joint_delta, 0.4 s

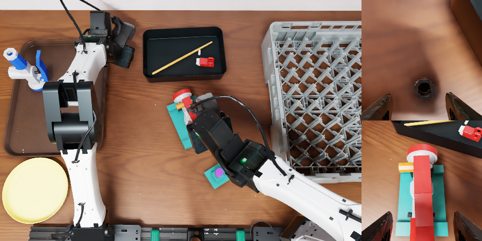R joints 48 80 48 -15 17 17, 293 -7 151, 66 29 -70, 40 -92 -1, 52. L joints 1 139 107 -32 12 21, 568 231 25, 44 -19 -88, -39 -92 0, 45. Camera 29 38 898, 34 1 -94, 1 -100 0

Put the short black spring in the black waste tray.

R500500500500500500501 L495512506512499498501
